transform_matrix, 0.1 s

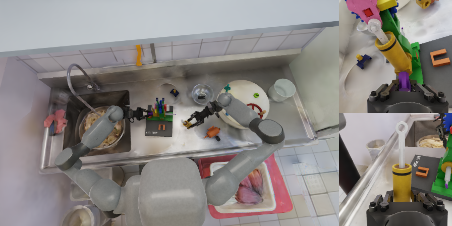R 387 -183 129, -29 75 -59, 95 30 -9, 38. L 513 69 86, 17 -73 -66, -91 13 -38, 22. Camera 75 -44 1285, 34 -2 -94, -10 -100 -2
right matrix: -0.116 0.949 -0.293 0.387 0.589 0.303 0.749 -0.183 0.800 -0.086 -0.594 0.129; gripper: 0.038
left matrix: -0.365 -0.915 0.174 0.513 -0.668 0.127 -0.733 0.069 0.649 -0.384 -0.657 0.086; gripper: 0.022

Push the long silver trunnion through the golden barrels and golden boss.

right matrix: -0.116 0.949 -0.292 0.387 0.587 0.303 0.750 -0.182 0.801 -0.084 -0.593 0.129; gripper: 0.000
left matrix: -0.366 -0.914 0.173 0.512 -0.667 0.128 -0.734 0.065 0.649 -0.384 -0.657 0.087; gripper: 0.000
